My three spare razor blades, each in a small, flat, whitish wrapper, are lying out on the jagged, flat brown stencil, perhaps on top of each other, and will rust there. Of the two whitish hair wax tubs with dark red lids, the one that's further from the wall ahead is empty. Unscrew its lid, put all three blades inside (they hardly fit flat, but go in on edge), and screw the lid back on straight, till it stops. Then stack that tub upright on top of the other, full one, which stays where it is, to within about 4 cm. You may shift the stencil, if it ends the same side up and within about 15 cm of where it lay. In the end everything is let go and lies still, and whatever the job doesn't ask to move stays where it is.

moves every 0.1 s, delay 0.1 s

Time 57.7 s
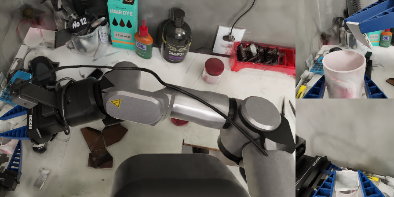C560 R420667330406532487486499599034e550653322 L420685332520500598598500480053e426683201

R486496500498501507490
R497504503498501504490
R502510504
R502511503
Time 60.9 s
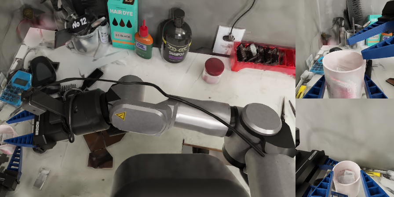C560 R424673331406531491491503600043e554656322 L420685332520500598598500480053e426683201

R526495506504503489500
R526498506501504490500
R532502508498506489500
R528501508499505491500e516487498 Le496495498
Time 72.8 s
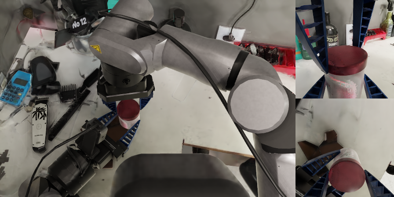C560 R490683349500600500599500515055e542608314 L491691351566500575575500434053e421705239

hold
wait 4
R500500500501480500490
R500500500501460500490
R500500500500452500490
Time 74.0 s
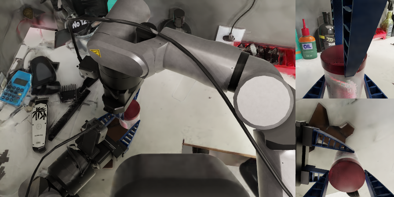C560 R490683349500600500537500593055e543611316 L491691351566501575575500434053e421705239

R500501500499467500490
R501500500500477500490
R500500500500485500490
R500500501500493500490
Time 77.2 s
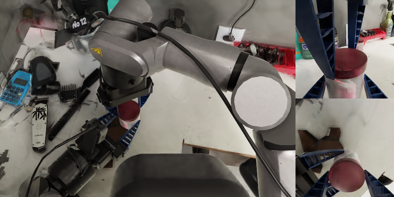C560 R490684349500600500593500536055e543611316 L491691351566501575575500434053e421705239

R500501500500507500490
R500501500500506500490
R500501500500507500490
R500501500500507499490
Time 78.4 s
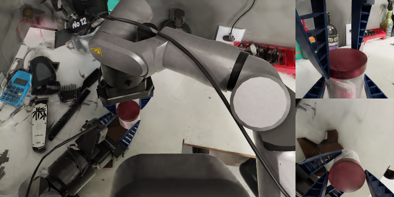C560 R490684349500600500597500524063e543610315 L491691351566500575575500434053e421705239

hold
hold
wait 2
R500500500500479500500
R500500500500458500500
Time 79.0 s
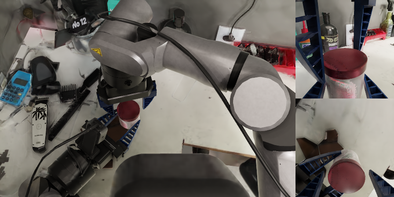C560 R490684350500600500595500531071e543610316 L491691351566500575575500434053e421705239

R500501499499454500500
R500501499499454500500
R500501500505475506500
R499501500509496513500
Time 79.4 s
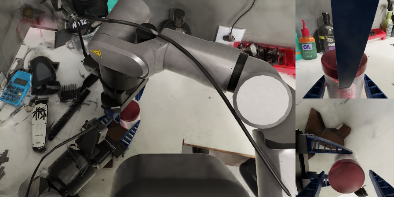C560 R489684349498600501558500581071e546612316 L491691351566500575575500434053e421705239

R502500500510499515500
R502501499510499515500
R502501499510500515500e548511500
R502501500510500515500e546517500
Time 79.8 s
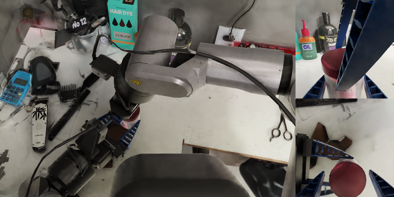C560 R489684350476596517557499582071e564610316 L491691351566500575575500434053e421705239

R500502498509499516500
R501502498509499515500
R502502499509499515500
R502503499509500515500
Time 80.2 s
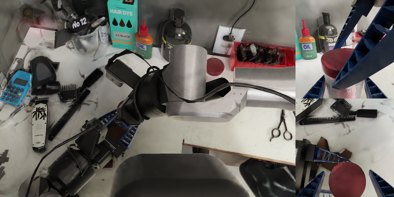C560 R487684351452582532556500583071e581615313 L491691351566500575575500434053e421705239

R503504498505500508460
R503504497501499501460e507508500
R501500500500500500460e502506501
R501500500500500500460
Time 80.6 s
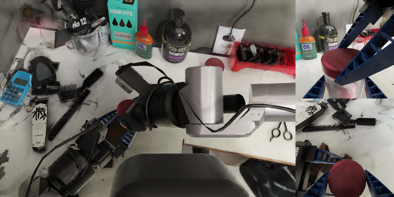C560 R488685350447577536556500583056e588618311 L491691351566500575575500434053e421705239

R501500500500500500460
hold
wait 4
L500500500500500500537
L500500500500500500537
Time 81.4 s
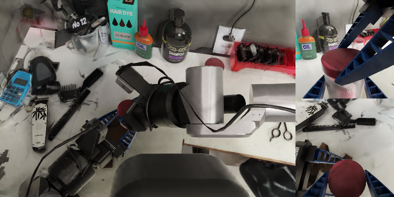C560 R488685350447576536556500583056e588618312 L491691351566500575575500434056e421705239

L500500500500500500530
L500500500500500500510
hold
hold
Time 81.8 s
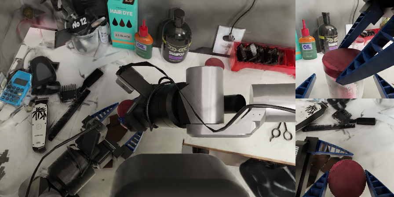C560 R488685350447577536556500583056e588618311 L491691351566500575575500434088e421705239

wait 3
R508497509500501500490
R517494518500502500490
R524493525500504500490
R526494524500504501490
R528494525500505501490
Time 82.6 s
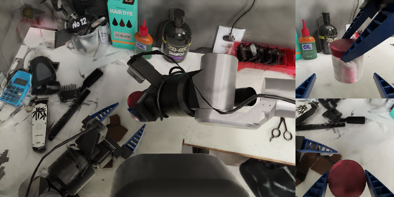C560 R497683358448577537558500581056e593619309 L491691351566500575575500434088e421705239

R517497516500503500490
R517498515501503500490e509507496
R524499518500503500490
R531500523500505501490
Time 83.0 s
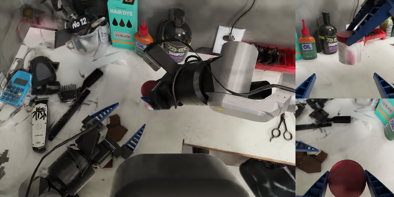C560 R504682364449577539561500579056e597620306 L491691351566500575575500434088e421705239

R519500514500504501490
R518499513500503500490
R524499518500503500490
R531499523500505500490
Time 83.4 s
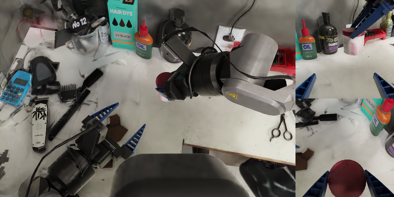C560 R514682370451577541564500577056e600622304 L491691351566500575575500434088e421705239

R519500514500503500490
R519499514500503500490e506508497
R525499518500503500490
R531500522500505501490
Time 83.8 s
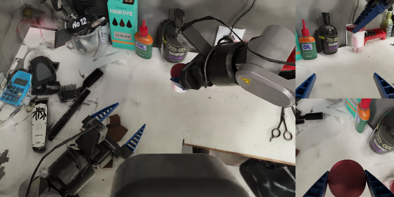C560 R523681377453577543567499574056e603623302 L491691351566500575575500434088e421705239

R519500514500503501490
R519500514500503500490
R524499518500503500490
R529499521500505500490
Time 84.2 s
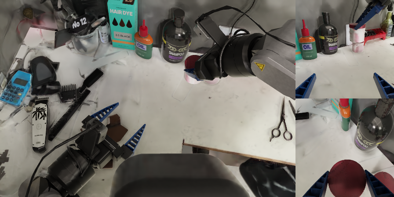C560 R534681384455577545571500571056e605625301 L491691351566500575575500434088e421705239

R519499514500504501490
R516500511
R517501512500502500490
R517501512500504500490
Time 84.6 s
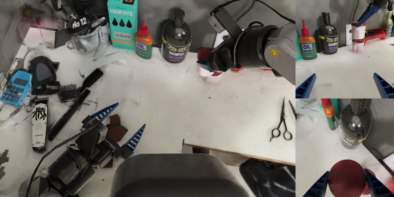C560 R541681389456576547573500568056e605626301 L491691351566500575575500434088e421705239

R512500509
R510501508
R507501507500501500490
R505503504
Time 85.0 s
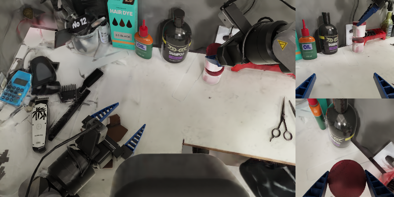C560 R547682393457576548575500566056e605627301 L491691351566500575575500434088e421705239

R503504502
R502504502
R502503503
R502504503e500507502
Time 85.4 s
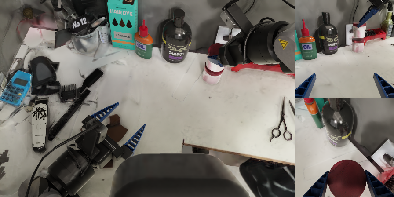C560 R548683394458577548575500566056e605628301 L491691351566500575575500434088e421705239

R502504503e500507501
R502504501499501500490
R501502501
hold
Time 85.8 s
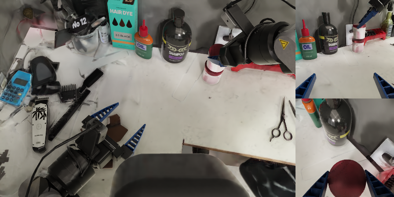C560 R548684394458577548575500566056e605629302 L491691351566500575575500434088e421705239

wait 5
R500501501
R499503501
R499504501
R499504501
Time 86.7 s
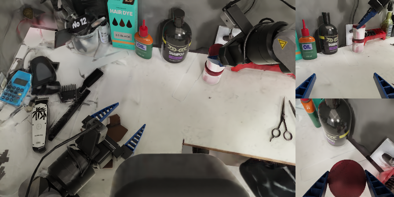C560 R548685395458577548575500566056e605630302 L491691351566500575575500434088e421705239

R500504500
R501504500
R500503500
R500503499
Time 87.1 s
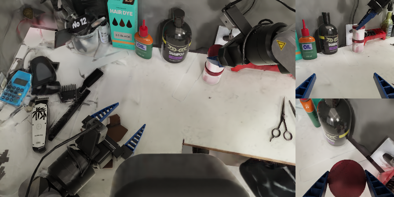C560 R548686395458577548576500565056e605630302 L491691351566500575575500434088e421705239

R500504499
R500505499
R500500500
hold
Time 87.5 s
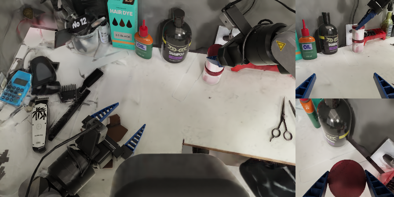C560 R548686395458577549576500565056e605630302 L491691351566500575575500434088e421705239

hold
hold
R500501500500500500522
R500501500501500500522
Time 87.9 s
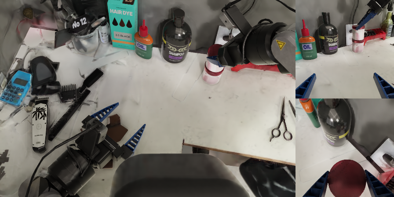C560 R548686395458577548576500565060e605630302 L491691351566500575575500434088e421705239

R500501500500500500518
hold
hold
hold
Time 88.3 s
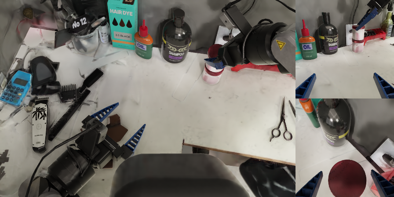C560 R548686395458577549576500565077e605630302 L491691351566500575575500434088e421705239

hold
R503493496
R506485492
R511473489
R513466486
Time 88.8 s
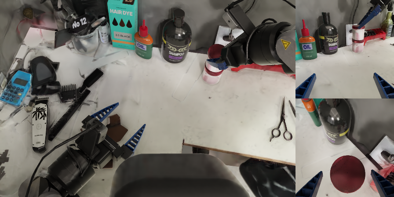C560 R550682393458577548576500565078e606628300 L491691351566500575575500434088e421705239

R512469488
R509475491
R504487495
R501494499
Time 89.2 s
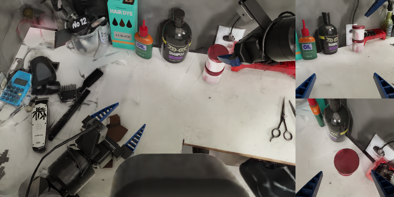C560 R554672388458577548576500565078e609624295 L491691351566500575575500434088e421705239

hold
hold
hold
hold
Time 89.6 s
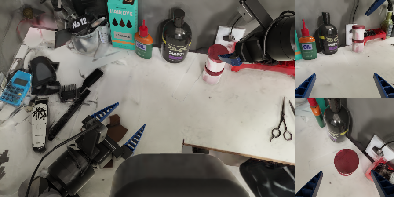C560 R554672388458577548576500565078e609624295 L491691351566500575575500434088e421705239

hold
hold
hold
hold
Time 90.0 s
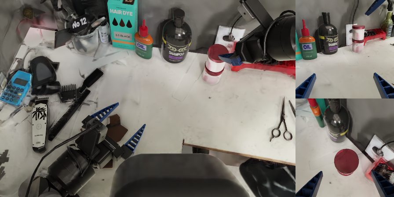C560 R554671388458577548576500565078e609624295 L491691351566500575575500434088e421705239

hold
hold
hold
hold
